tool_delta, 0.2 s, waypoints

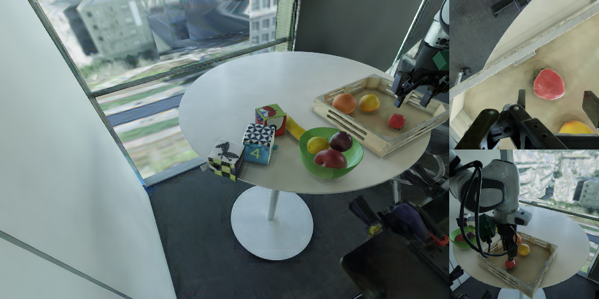R 511 400 537, 0 100 -3, -100 0 8, 65. Camera 496, -6 71 70, 100 9 0

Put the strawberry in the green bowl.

R494501499500498499499
